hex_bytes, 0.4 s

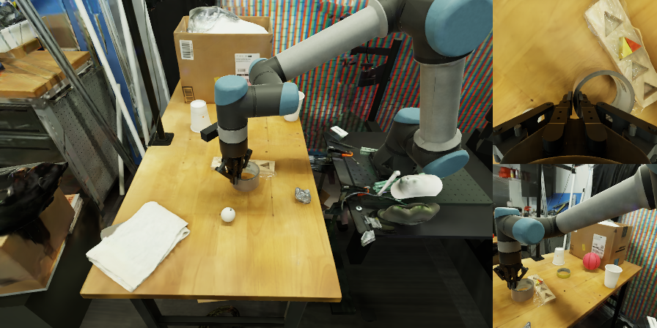R -34 565 576, 1 100 0, 67 -1 74, 8. Camera 627, 0 66 75, 100 0 0

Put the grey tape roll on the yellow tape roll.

A339D55B7800800800FFB
